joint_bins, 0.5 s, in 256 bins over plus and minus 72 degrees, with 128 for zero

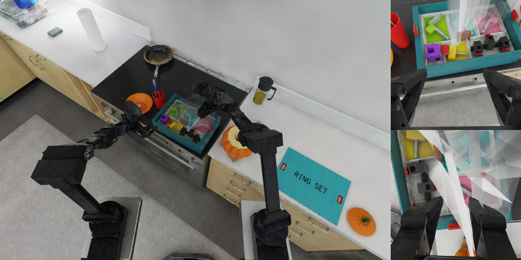R joints 19 42 -21 21 49 -42, 534 -40 188, 23 37 -90, 78 -63 -6, 34. L joints 2 6 40 -92 34 123, 427 208 250, 61 -51 -60, -64 -77 0, 78. Camera -99 -23 1082, 51 2 -86, 5 -100 1

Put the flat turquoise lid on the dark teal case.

119 117 143 125 128 133 133 128 128 128 128 128 128 255
